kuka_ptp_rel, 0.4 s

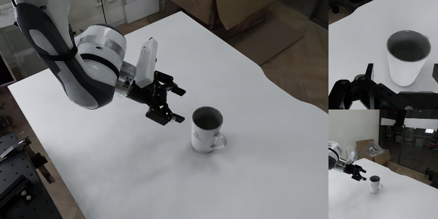R joints 27 28 -11 -133 -109 135 -16, 565 26 147, 65 -55 -53, -67 -74 -5, 88. Camera 200 -352 767, 39 50 -77, 79 -62 0

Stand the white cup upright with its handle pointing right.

PTP_REL {A1 -1.18, A2 -1.88, A3 0.65, A4 -0.78, A5 2.00, A6 0.39, A7 -3.69}
GRIP(88.8)
